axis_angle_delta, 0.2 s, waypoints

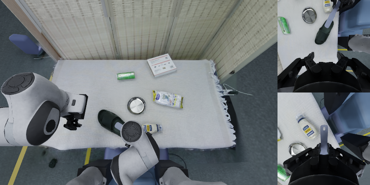R 246 -3 137, 1 0 -100, -86 50 -1, 24. L 328 246 305, -3 -3 -100, -100 1 3, 85. Camera 207 -24 887, 39 -1 -92, 0 -100 1

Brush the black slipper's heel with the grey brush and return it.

right position: 0.1 0.2 -1.0; rotation: -0.12 0.95 0.28 0.6; gripper: 0.0
